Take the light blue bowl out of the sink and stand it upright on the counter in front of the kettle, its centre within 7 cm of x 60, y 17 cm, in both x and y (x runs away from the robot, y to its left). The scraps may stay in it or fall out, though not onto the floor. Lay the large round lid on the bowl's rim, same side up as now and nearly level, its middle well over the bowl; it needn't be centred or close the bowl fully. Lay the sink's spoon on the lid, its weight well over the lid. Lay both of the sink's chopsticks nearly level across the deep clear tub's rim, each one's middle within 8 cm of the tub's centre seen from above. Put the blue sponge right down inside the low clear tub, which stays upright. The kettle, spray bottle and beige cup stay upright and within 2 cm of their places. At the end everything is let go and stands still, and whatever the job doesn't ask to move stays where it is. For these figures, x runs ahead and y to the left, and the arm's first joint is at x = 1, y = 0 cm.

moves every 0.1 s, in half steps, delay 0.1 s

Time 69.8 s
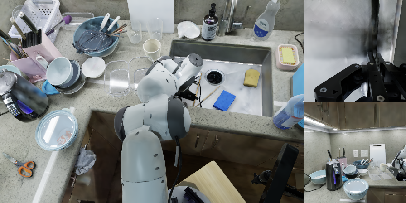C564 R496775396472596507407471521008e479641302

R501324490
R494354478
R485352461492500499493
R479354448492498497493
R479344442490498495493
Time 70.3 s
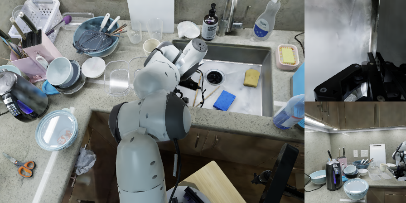C564 R496752400470595509407469521008e478628299

R475330440490498495493
R481366445492500497493
R479364444492500499493
R470368434492500497493
R460360427492500497493
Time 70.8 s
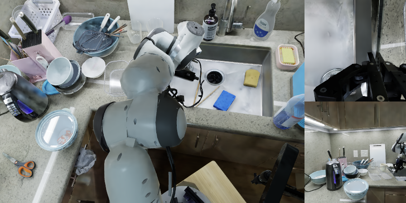C564 R492729397471596507407471521008e475613291

R443364423492500497493
R431374418492500497493
R428396416492500497493
R430414416494500497493
R432432416494500497493
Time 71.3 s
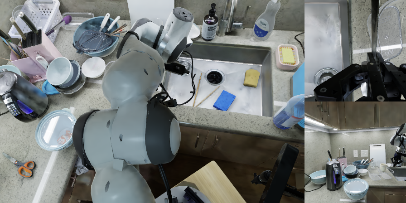C564 R480709390472596505406472522008e471600280

R435440417494500497493
R435448419496500496493
R433452422
R431458424
R429464422497500494493
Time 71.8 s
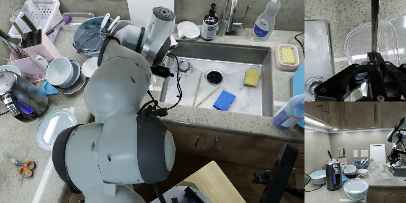C564 R465701381472596502406473522008e468592270

R427468422
R425472424
R423476426
R425478426
R425480426
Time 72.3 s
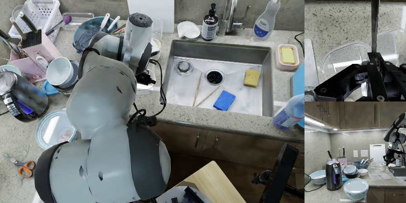C564 R449699372474596501406474523008e465587262

R427480428500498496493
R427480428
R428480430
R428480430
R428480430500500496493
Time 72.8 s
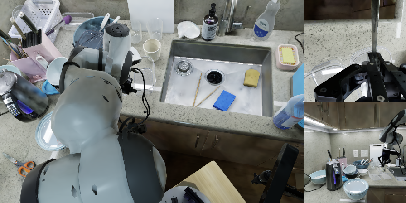C564 R433699364474597500406475523008e464584257

R430480430
R430482432
R430484434
R432484434
R432486434
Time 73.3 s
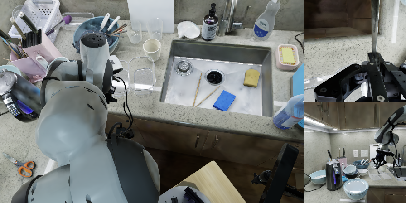C564 R416699355474597499406475524008e462583253

R432486434502498496493
R434488435
R434488435
R434490437502498496493
R434492437
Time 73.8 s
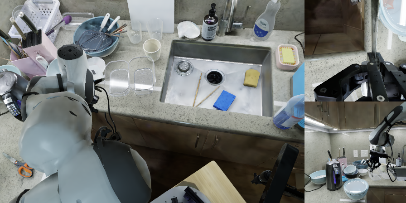C564 R400701346475597498406476524008e459583250

R434494439
R435498443
R435504445
R435508447503500494493
R434512452503500494493
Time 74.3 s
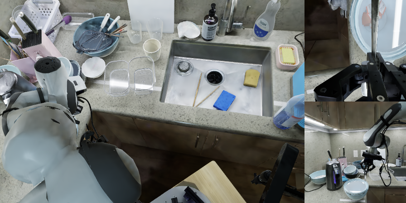C564 R384702336475597497406476524008e456583249

R434514454504500496493
R455508470
R462506475
R466502481
R464500481
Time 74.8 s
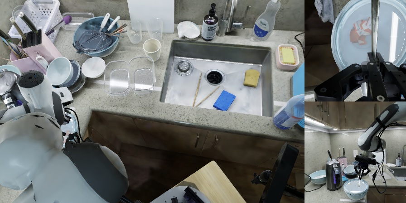C564 R372706328475597497406477524008e451584248

R469498485
R471496486
R475496490
R479494492
R481494494
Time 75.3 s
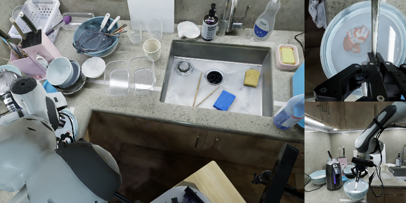C564 R367708325475597497406477524008e449586249

R483494493
R483494493
R483494493
R488492495
R492490499
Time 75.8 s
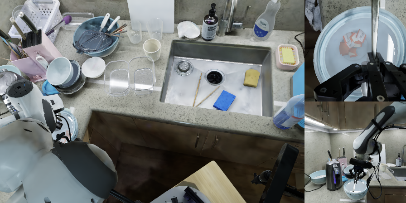C564 R363709323475597497406477524008e447586249

R496488500
R500486502
R500486502
R500486502
R500488500
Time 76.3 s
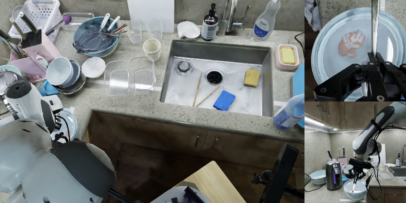C564 R363709323476597497406477524008e447587249

R500490498
R502492496
R504494496
R506494495
R506494495
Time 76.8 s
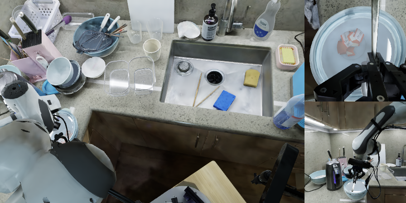C564 R362709324477597498405478523008e447586249

R506496495
R506500495
R508502495
R508504495
R506502495
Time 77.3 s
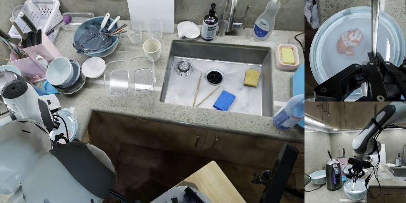C564 R362708323476597499405477523008e447586249

R504500498
hold
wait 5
R502510498
R504518496
R503526494
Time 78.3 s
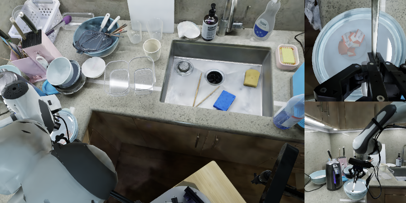C564 R363708323477597498405478523008e448586248

R501528494
R498526496
R494526499
R492526501
R490526503
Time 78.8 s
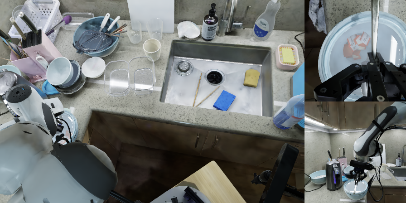C564 R365711321478597498405479524008e447586248

R488528505
R487524507
R487520507
R485516507
R485514507
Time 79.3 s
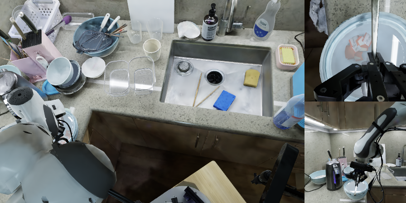C564 R365713320478598498405479524008e447586249

R485512507
R485512507
R487512507
R488508505
R491504507
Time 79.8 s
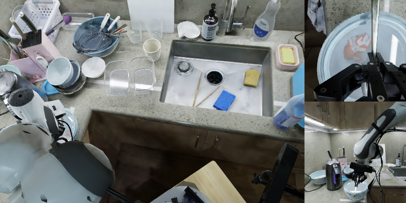C564 R365715321478597499405478523008e446587249

R493498507
R494496505
R496496504
hold
hold
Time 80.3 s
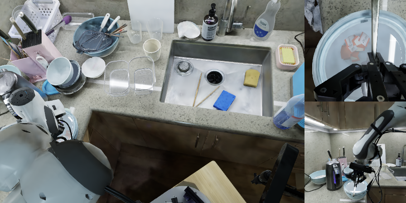C564 R363715322476597499405477523008e445587250

hold
R502500496
R502500496
R502500496
hold
R502500498500500498516
R502498500500500498516
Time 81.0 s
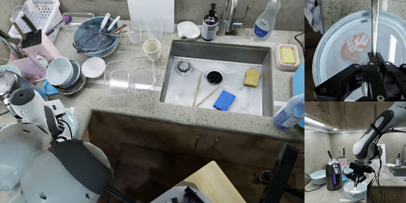C564 R363715321476597498405477523008e445588250

R502498500500500500516
R500498500500500500507
hold
hold
hold
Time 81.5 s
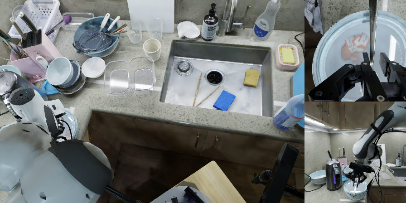C564 R363715321477597498405478523024e446587250

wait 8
R514476503
R525452506
R549438512500502498500
R572432518500504496500
R592442522501506494540
R606460521501506492540
R610474519501508490540
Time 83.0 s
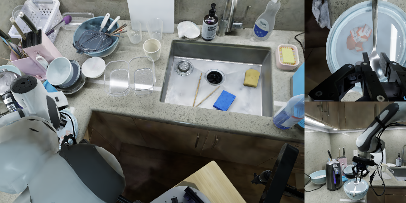C564 R371706326476597497406478527030e451584247

R612486516501506490540
R610490517501506492539
R608492517501506492527
R608492519501504492514
R608492519503502492500
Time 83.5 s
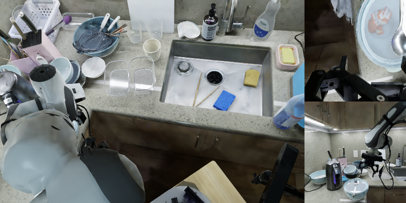C564 R389703331479598497407482533087e459581246

R606492519503502494500
R606494519503502494500
R608494519501502494500
R606496519501502494500
R606496519501502494500
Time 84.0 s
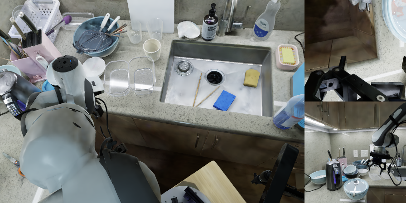C564 R407702337481598497408483536088e464580245

R606496519501500494500
R604496517501500494500
R604496519501500494500
R602496519501502492500
R602496519501502492500
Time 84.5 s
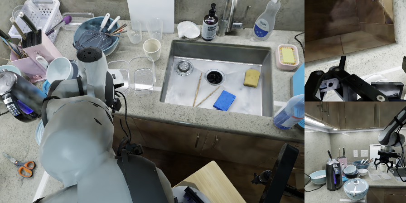C564 R425702343482598497409485539088e468580246

R600496519501502492500
R598496522501502492500
R598494524501502492500
R599494528501504492500
R599494530501504492500
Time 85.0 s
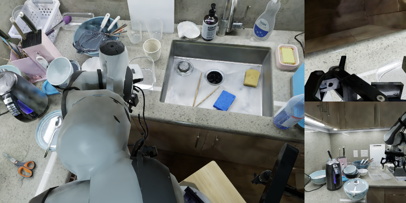C564 R442702348484599497411487543088e470580246

R601496533499502492500
R601498535499502490500
R602502537499502490500
R602506541499504488500
R602508541499504488500
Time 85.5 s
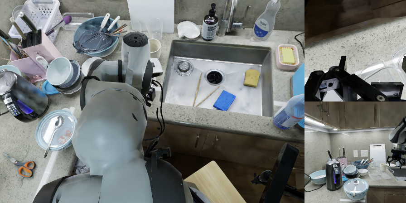C564 R459700353485599498412487547088e473580248

R602508541497502488500
R602508541497502488500
R602508543497502488500
R600508543497504488500
R600508543497504490500
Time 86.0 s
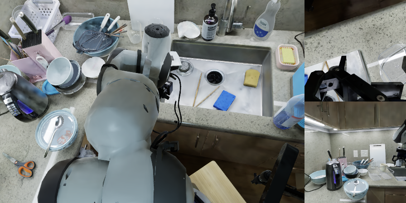C564 R477701359488599498414491550088e473582253

R598510544497504490500
R598512544497504492500
R598514544497506492500
R596518544497506494500
R592522544499506494500
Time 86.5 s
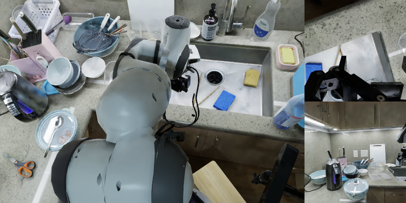C564 R495701364492600497416495553088e474585261

R592528544499506494500
R590532542497506494500
R590536542497506494500
R590538542497506494500
R590544540497506494500
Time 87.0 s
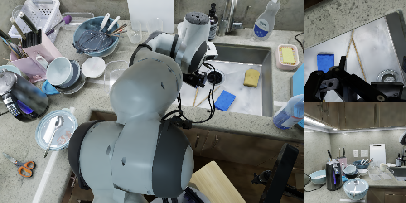C564 R512705369495600496418498557088e476591270

R588548539500506496500
R586552539
R586556537
R582560537
R579566535
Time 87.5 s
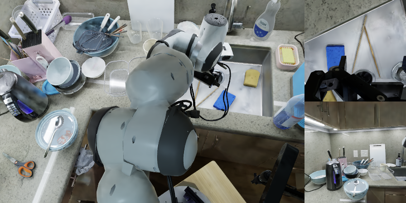C564 R528713373496600496420499560088e479599279

R573570536
R573574534
R569576534
R569580532
R567582532
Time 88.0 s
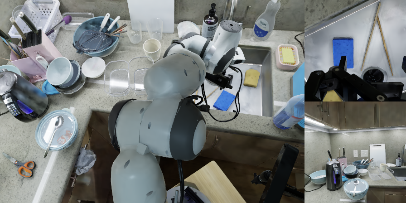C564 R541725376495600495420500560088e485609288

R565584530
R563588531
R563590529
R561590529
R561590529
